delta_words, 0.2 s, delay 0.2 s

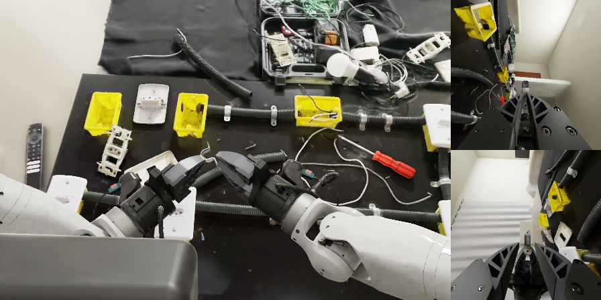R -9 648 348, -76 7 64, 5 100 -6, 29. L -47 652 354, 69 1 72, -5 -100 6, 12. Camera 819, 0 86 50, 100 0 0

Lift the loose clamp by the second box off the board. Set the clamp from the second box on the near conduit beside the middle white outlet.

R right 49 up 3 near 25 tipaway 0 open 1 L left 6 down 6 away 5 tipnear 1 cw 2 tipleft 7 close 5
